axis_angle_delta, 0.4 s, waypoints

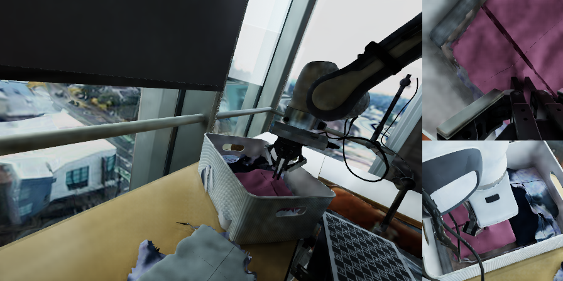R 520 -63 132, -2 -1 -100, 95 30 -2, 9. Camera 376 561 408, 53 -77 -35, -74 -62 25

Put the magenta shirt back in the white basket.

position: -0.7 -0.6 -5.0; rotation: 0.21 -0.46 0.86 2.3; gripper: 4.9
